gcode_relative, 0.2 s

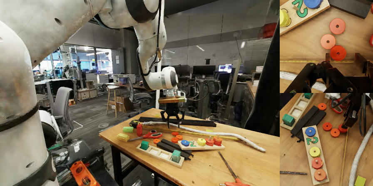R 628 73 52, -13 -24 -96, -51 85 -14, 48. Camera 62 -303 398, 63 75 -21, 76 -65 -3

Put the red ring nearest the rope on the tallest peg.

G91 G1 X0.2 Y-0.2 Z0.6 A0.0 B0.0 C0.0 S47.7
